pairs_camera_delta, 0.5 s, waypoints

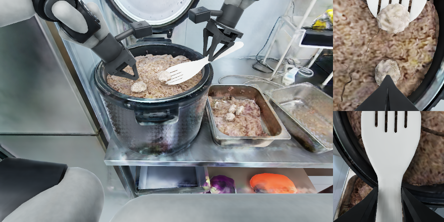R 129 -169 499, -33 74 59, -33 -68 66, 30. L -89 -97 461, 43 45 78, 44 65 -62, 0. Base. Camera 571, 0 -70 -71

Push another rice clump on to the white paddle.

R: position x=-27 y=+2 z=-12 rotation rx=+1.0 ry=+1.0 rz=-1.1 grip=-11 | L: position x=-24 y=+3 z=-6 rotation rx=-1.9 ry=-1.3 rz=+3.2 | base forward=+0 left=+0 turn_left=+0.0
